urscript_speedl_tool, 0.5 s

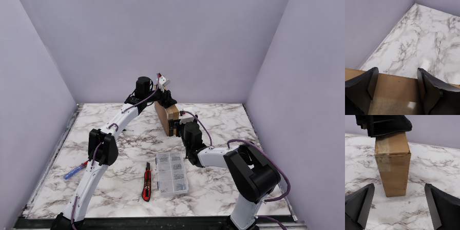R 45 645 577, -25 10 96, 97 0 25, 80. L 7 615 734, 86 18 48, 49 -2 -87, 60. Camera 816, 1 71 70, 100 -2 0

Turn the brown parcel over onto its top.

speedl(in_tool([0.003, -0.004, 0.026, 0.15, 0.00, 0.01]), a=5) # right
rq_move(0) # right
speedl(in_tool([0.000, 0.000, 0.000, 0.00, 0.00, 0.00]), a=5) # left
rq_move(64) # left
